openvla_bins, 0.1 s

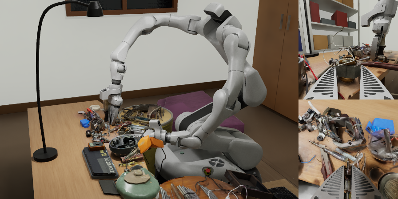R -228 135 2071, -13 96 25, -59 -28 76, 18. L -135 192 1916, -96 -6 28, 28 -30 91, 69. Camera 864, 0 -94 -34

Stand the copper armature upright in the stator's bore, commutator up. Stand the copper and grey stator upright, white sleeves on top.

128 128 128 128 128 128 18 128 129 129 129 126 129 125
